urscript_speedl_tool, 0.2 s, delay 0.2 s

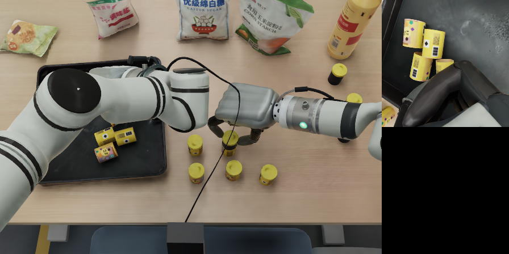R 55 795 315, -24 90 -37, -93 -10 36, 29, tips -19 95 120, -35 120 144, -32 75 86, -48 77 74, -62 75 62. L -171 825 390, -1 95 -31, -50 26 83, 26, tips 2 95 119, 20 121 143, 21 76 82, 37 80 72, 54 79 61. Camera 867, -3 92 39, 100 3 0

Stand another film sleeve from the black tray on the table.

speedl(in_tool([-0.019, -0.003, 0.037, 0.00, 0.00, 0.00]), a=5) # right
rq_move(197) # right
set_thumb([0.000, 0.000, 0.000]) # right
set_index([0.000, 0.000, 0.000]) # right
set_middle([0.000, 0.000, 0.000]) # right
set_ring([0.000, 0.000, 0.000]) # right
set_little([0.000, 0.000, 0.000]) # right
speedl(in_tool([-0.076, -0.080, -0.032, -0.15, -0.39, 0.56]), a=5) # left
rq_move(195) # left
set_thumb([0.000, 0.000, 0.000]) # left
set_index([0.000, 0.000, 0.000]) # left
set_middle([0.000, 0.000, 0.000]) # left
set_ring([0.000, 0.000, 0.000]) # left
set_little([0.000, 0.000, 0.000]) # left
